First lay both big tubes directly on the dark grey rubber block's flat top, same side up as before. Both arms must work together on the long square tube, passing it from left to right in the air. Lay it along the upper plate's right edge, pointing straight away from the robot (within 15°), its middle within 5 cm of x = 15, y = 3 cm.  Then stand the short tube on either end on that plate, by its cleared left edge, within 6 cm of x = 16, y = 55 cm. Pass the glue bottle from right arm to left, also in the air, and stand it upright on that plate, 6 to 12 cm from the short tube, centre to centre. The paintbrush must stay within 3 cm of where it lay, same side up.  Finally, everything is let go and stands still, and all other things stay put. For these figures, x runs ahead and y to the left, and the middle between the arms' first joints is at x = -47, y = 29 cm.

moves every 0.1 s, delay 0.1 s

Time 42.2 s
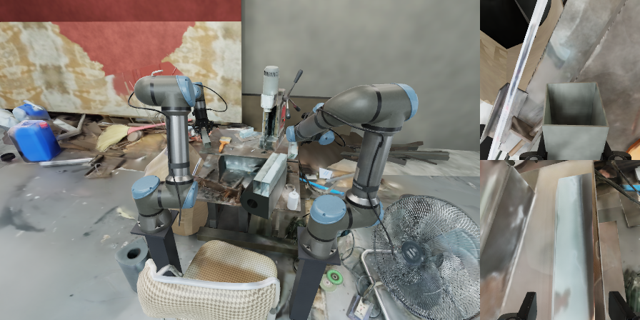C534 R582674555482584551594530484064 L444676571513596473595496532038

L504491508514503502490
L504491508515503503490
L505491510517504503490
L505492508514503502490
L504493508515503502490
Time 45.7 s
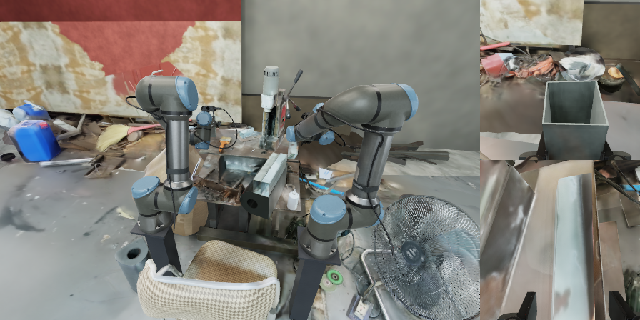C534 R582674555482584551594530484064 L454663590502550587600500497038

hold
hold
L500506500
L500517500
L500521499
L500515499
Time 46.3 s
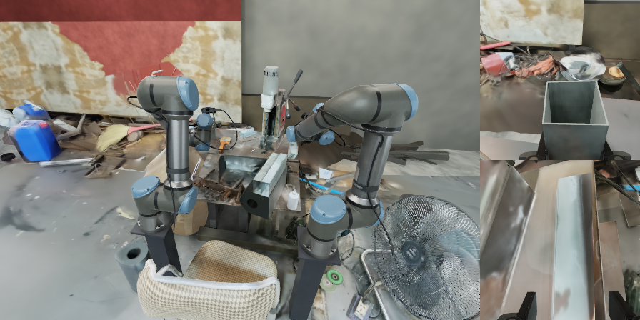C534 R582674555482584551594530484064 L454666590502550587600500498038

L500504500
hold
hold
hold
L500500500500500500540
L500500500500500500540
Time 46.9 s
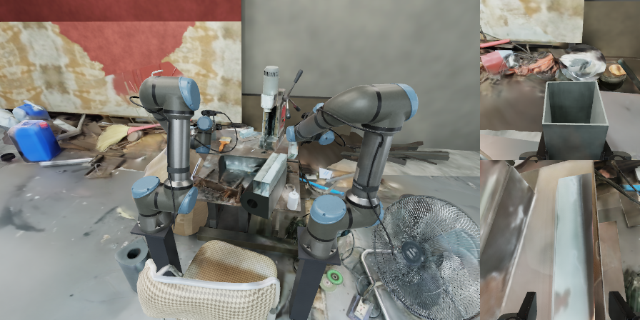C534 R582674555482584551594530484064 L454669590502550587600500498038

L500500500500500500540
L500500500500500500540
L500496496500500500529
L500491492500500500516
L500488487
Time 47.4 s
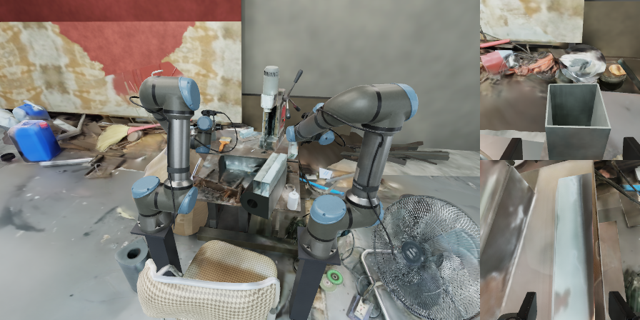C534 R582674555482584551594530484064 L454667589502550587600500498087

L499489488
L499490488
L499489488
L500488487
L500489488
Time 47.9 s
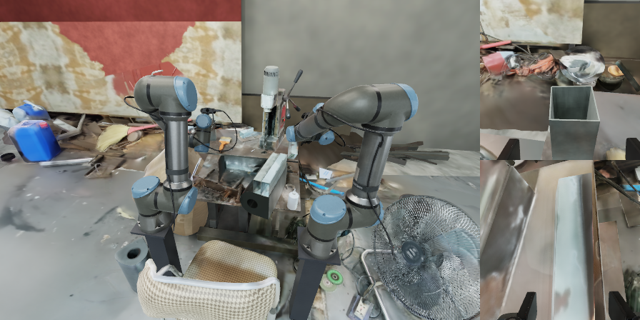C534 R582674555482584551594530484064 L454663584502550587600500498087

L500493492
L499498496
hold
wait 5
L509493491501503501500
L532476466505510504500
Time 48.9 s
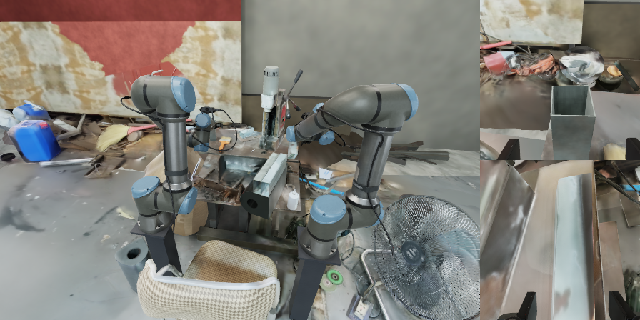C534 R582674555482584551594530484064 L454661582502550587600500497087

L560455428510519508500
L576439392516526511500
L551457420512519508500
L543458409513520507500
L536459397515522507500
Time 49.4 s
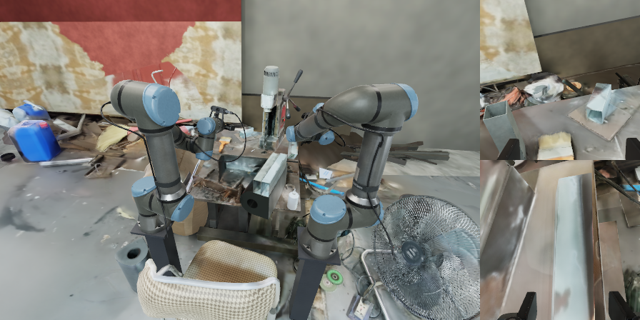C534 R582674555482584551594530484064 L478643550522537590595514471087

L532463406513519506500
L517471418513516505500
L508479429511514503500
L507478426511515503500
L502491467505507501500
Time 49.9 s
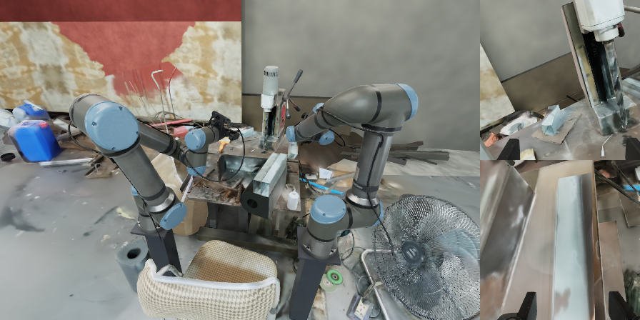C534 R582674555482584551594530484064 L489628510545522587582530451087

L501498492
hold
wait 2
R499499495500498499500
R498497481499492497500
R497495461498484494500
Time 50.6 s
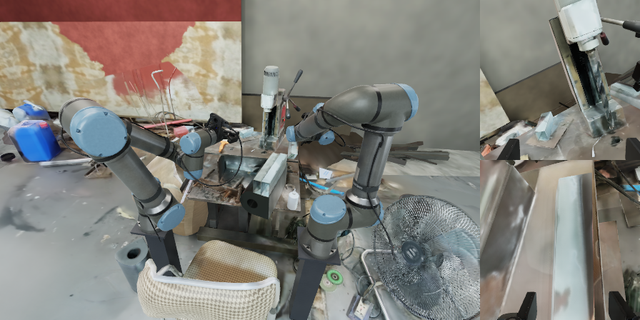C534 R582674554482585550595529485064 L489627505548519586579532448087

R495494443497478491500
R495496432497474490500
R495499428496473490500
R497502432497474492500
R498503444497478494500
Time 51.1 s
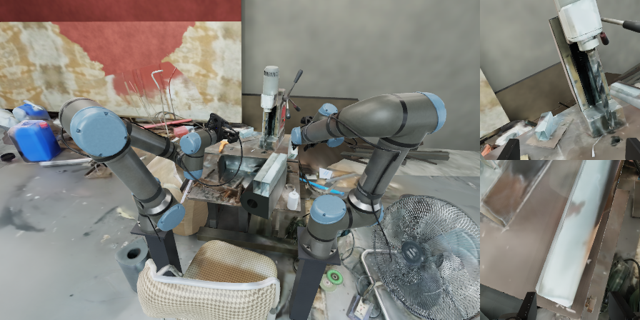C534 R581673528478589539597516518064 L489627505548519586579532448087

R499503463499485497500
R499502483499493499500
R499501495
hold
hold
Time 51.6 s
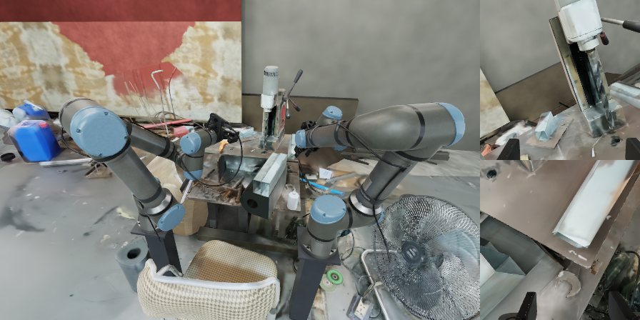C534 R581674515475591534593513534064 L489627505548519586579532448087

hold
R497500495500497499500
R491502480499489496500
R485504458498477492500
R482508439497467488500
R484511429496461487500
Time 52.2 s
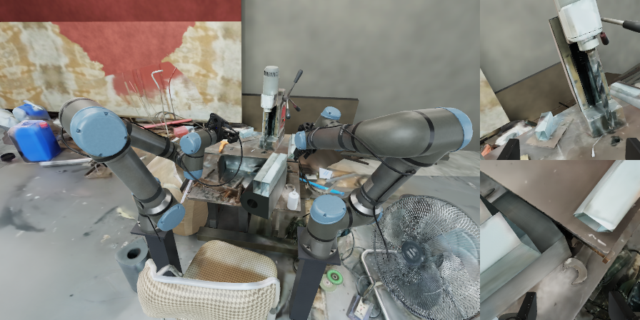C534 R577674506476593528586508550064 L489627505548520586579532448087

R489515427496459488500
R495516432496462489500
R500515445497468491500
R502510464498479494500
R502505484499490498500
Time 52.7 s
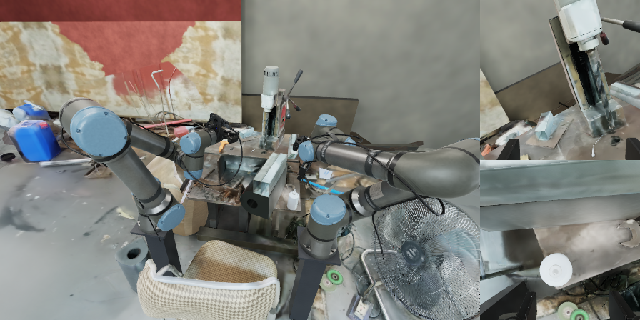C534 R574680477481598510547500588064 L489627505548520586579532448087

R501502496
hold
hold
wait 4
R498506501
R494519504
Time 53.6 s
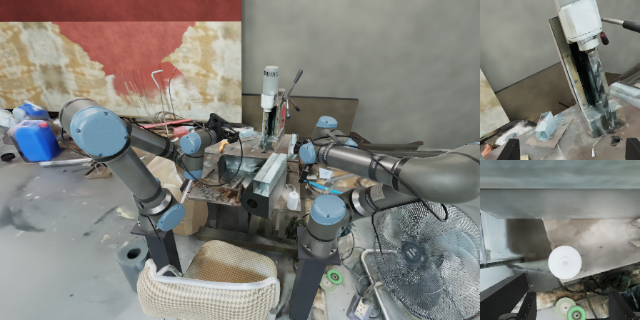C534 R574681474482598509542500591064 L489627505548520586579532448087

R490537506
R489549505
R491552502
R493545498
R496531497
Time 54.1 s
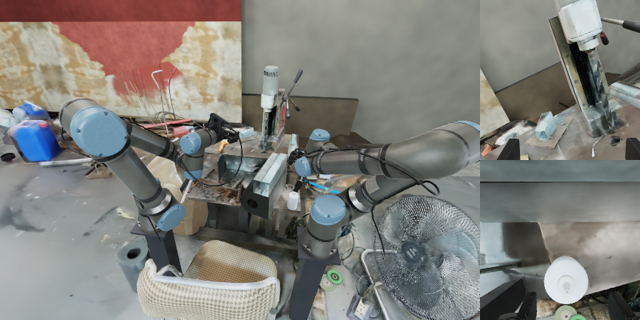C534 R570701476482598509542500591064 L489627505548520586579532448087

R499514498
R500503500
hold
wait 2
R499505502
R496517503
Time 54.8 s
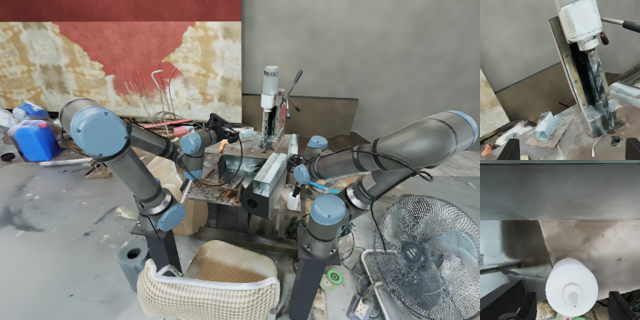C534 R570704475482598509542500591064 L489627505548520586579532448087

R495529503
R496528501
R498516500
R499504500
hold
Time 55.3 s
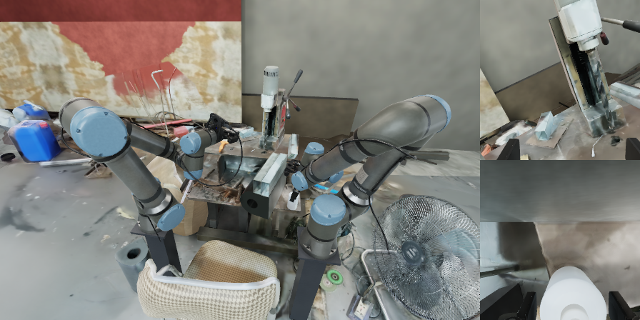C534 R568713476482598509542500591064 L489627505548520586579532448087

hold
hold
R500500500500500500460
R500500500500500500460
R500500500500500500460
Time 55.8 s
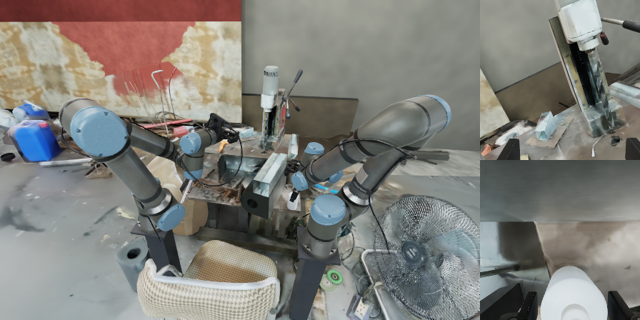C534 R568713476482598509542500591057 L489627505548520586579532448087

R500500500500500500460
R500500500500500500460
R500500500500500500460
R501494502
R501488503
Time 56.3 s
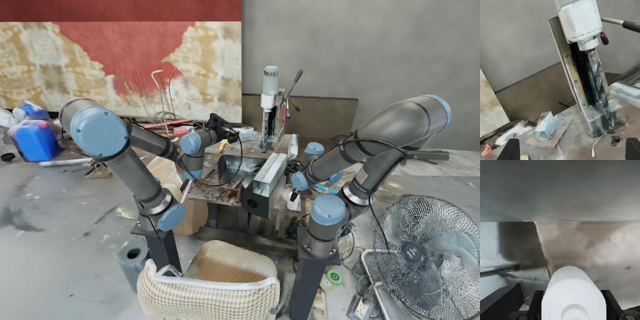C534 R568713476482598509542500591051 L489627505548520586579532448087

R501483505
R500487504
R500493503
hold
hold
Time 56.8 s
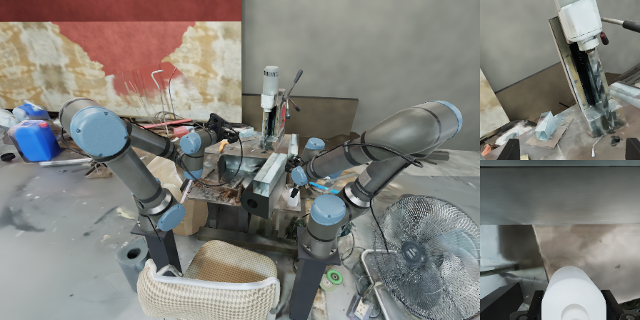C534 R569708478482598509542500591051 L489627505548520586579532448087

hold
R499496502
R497486506
R494470512501501502490
R493454517502502503490
R494439517503503504490
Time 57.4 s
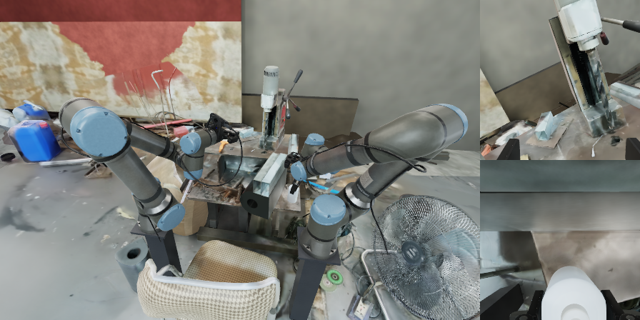C534 R567701480481598509542500591051 L489627505548520586579532448087

R497429514503502503490
R500422507503502504490
R504420501503502504490
R507424493503503504490
R509433489503502503490
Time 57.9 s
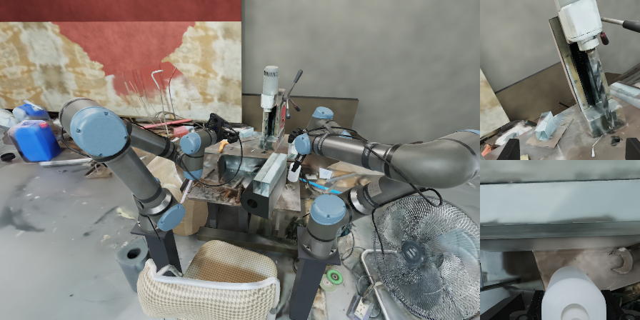C534 R567669484476596514546498589051 L489627505548520586579532448087

R509448487502502502490
R506466490
R503485495
R500497498
R500500500
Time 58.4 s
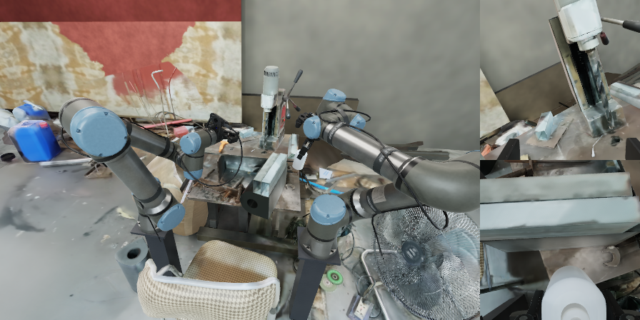C534 R570651480474595517548498588051 L489627505548520586579532448087

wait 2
R494495507501500501490
R476481527503502502490
R448463554505503503490
R419450575506505504490
R395446584507505506490
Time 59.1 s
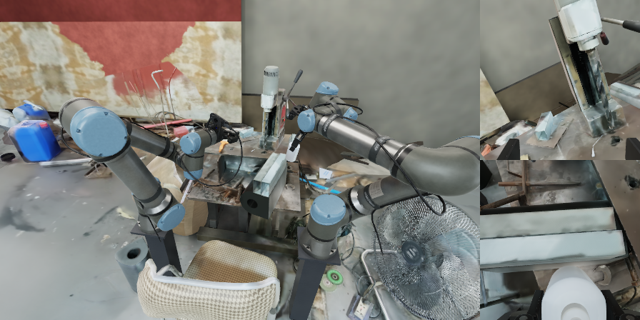C534 R558643492472593521550495586051 L489627505548520586579532448087

R379450580506506508490
R376459567506505509490
R390471549504504508490
R425484529503502506490
R465494513501501503490
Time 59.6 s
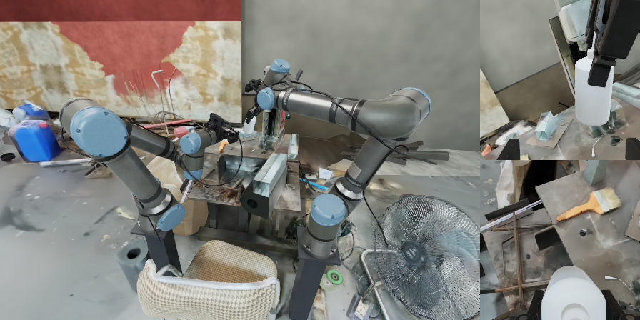C534 R507624521463587532557495582051 L489627505548520586579532448087

R492499503
hold
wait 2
L504500506
L514501521
L527504541
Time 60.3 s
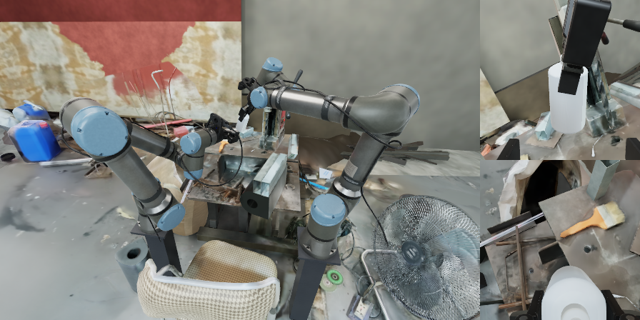C534 R502623523461586532557495582051 L490627506548520586579532448087

L534510554
L532514554
L522512540
L510506520
L502501505
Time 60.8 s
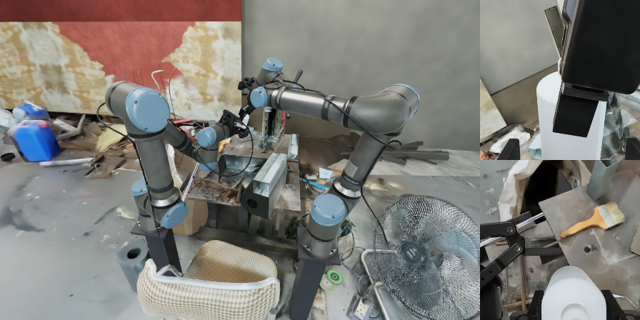C534 R502623523461586532557495582051 L502631526548520586579532448087

hold
hold
hold
L500500500500500500460
L500500500500500500460
L500500500500500500460
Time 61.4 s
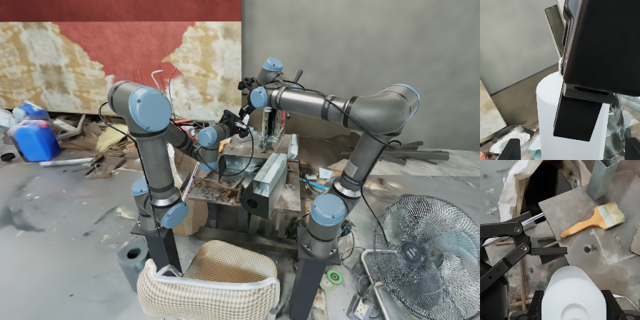C534 R502623523461586532557495582051 L502632527548520586579532448078

L500500500500500500460
L500500500500500500460
L500500500500500500460
L500500500500500500460
L500500500500500500460
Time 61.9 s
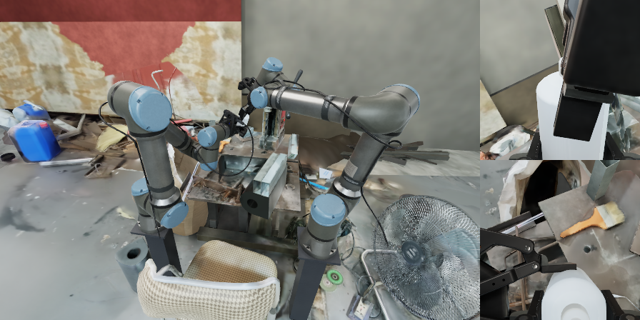C534 R502623523461586532557495582051 L502632527548520586579532448050

R500500499500500500517
R500500500500500500517
R499500500500500500517
R500500500499500500511
hold
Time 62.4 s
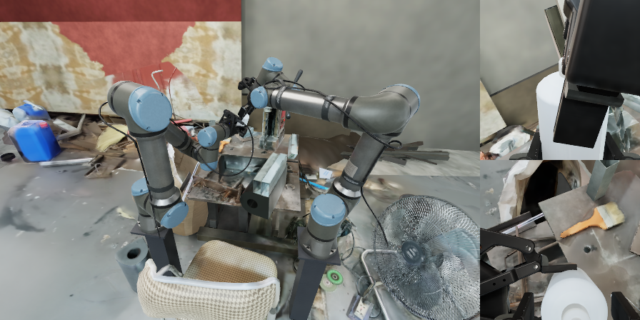C534 R502623523461586532557495582068 L502631527548520586579532448050

hold
hold
hold
R504488496
R516461487
R527436477
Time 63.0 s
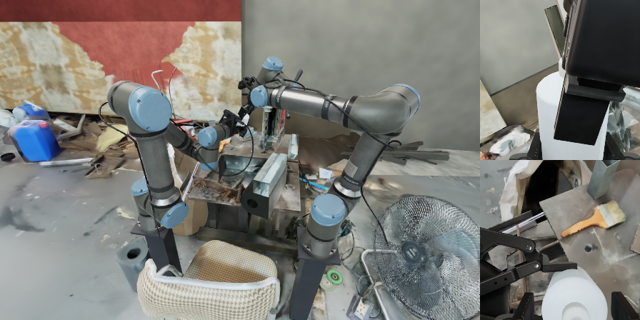C534 R503620522461587531557496582068 L502631527548520586579532448050

R528439477
R516467486
R505491495
hold
hold
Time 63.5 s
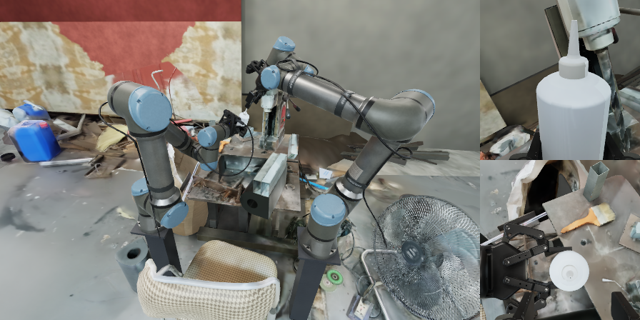C534 R511603516461587532558496582068 L502631527548520586579532448050

hold
L496506509499498499490
L484522531497494497490
L464545559494488493490
L441566579492483489490
L420577584491480487490
L407580576491479486490
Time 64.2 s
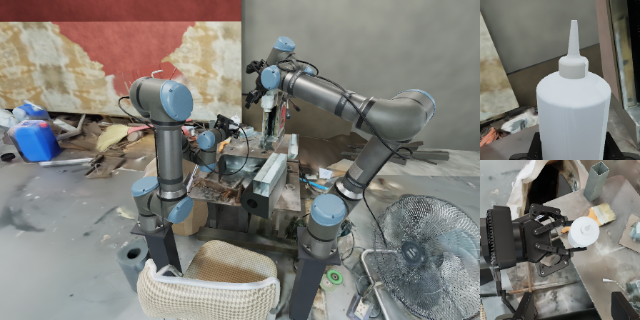C534 R510603516461587532557496582068 L487648548536522591589521460050

L405573559492480486490
L418560540494483487490
L445538521496489491490
L475517508498495496490
L494504501
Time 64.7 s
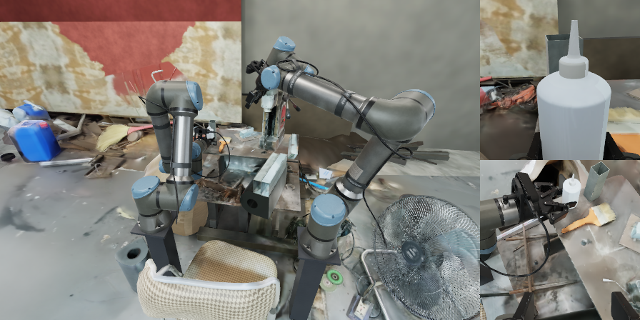C534 R510603516461587532557496582068 L452675568516526595599500483050

hold
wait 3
L501504500
L501512500
L501515500
L500510501
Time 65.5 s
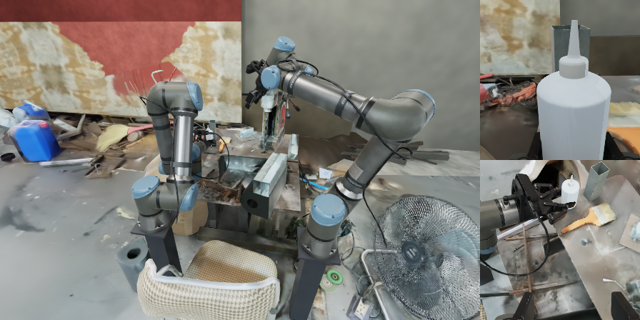C534 R510603516461587532557496582068 L451678568516527595599500483050

L500502501
hold
hold
hold
L500499501501500500537
L500499501501500500537
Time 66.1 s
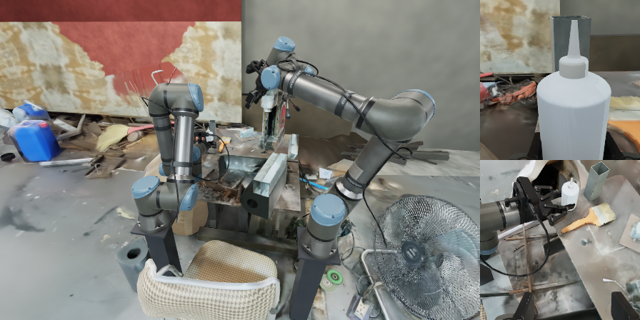C534 R510603516461587532557496582068 L451680568516527595599500483050

L500499500501500500537
L500501500500500500530
L500501500499500500517
L500501500500500500505
hold
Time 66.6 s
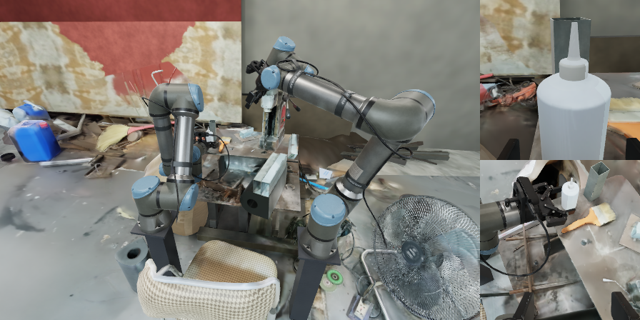C534 R510603516461587532557496582068 L451680569516526595599500483087

hold
L499494495
L496480482
L493463465
L490456453
